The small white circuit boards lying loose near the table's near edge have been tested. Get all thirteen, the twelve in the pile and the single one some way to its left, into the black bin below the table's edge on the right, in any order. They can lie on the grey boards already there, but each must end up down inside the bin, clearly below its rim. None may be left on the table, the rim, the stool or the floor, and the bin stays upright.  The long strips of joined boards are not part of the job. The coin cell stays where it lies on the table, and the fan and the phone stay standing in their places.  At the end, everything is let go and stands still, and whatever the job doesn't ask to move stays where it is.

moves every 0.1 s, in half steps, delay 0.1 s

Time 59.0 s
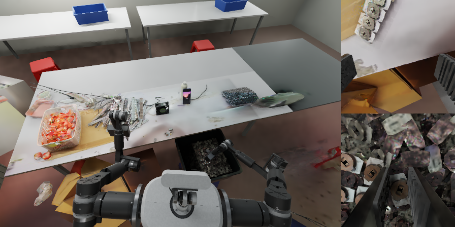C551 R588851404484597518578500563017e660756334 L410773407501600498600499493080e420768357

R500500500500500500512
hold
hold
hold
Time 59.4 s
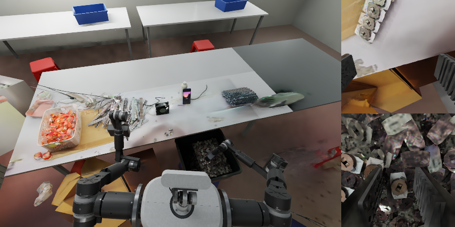C551 R588851404484597518578500563030e660755334 L410773407501600498600499493080e420768357

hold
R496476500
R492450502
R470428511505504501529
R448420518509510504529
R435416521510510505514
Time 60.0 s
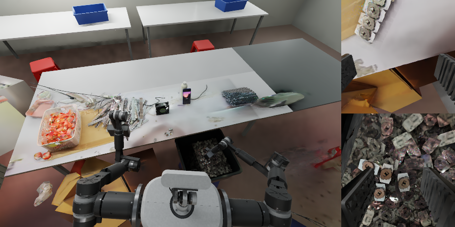C551 R582838405484596521580500559059e660753337 L410773407501600498600499493080e420768357

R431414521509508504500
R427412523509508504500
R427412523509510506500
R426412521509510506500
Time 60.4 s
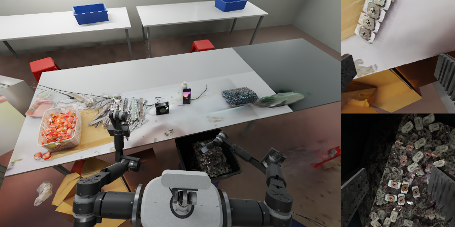C551 R568820409483594528585499552059e654750344 L410773407501600498600499493080e420768357

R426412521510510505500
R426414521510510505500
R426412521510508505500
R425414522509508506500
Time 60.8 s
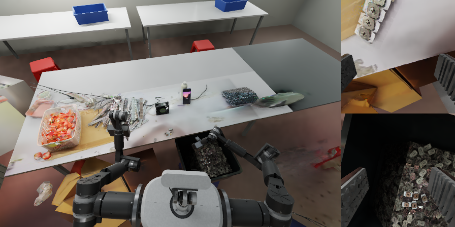C551 R554802414483592536589499545059e643746352 L410773407501600498600499493080e420768357

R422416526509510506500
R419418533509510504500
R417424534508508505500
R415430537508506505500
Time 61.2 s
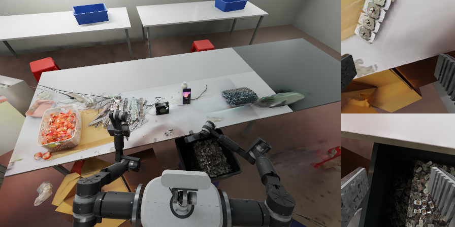C551 R538786420483589543593500538059e629741359 L410773407501600498600499493080e420768357

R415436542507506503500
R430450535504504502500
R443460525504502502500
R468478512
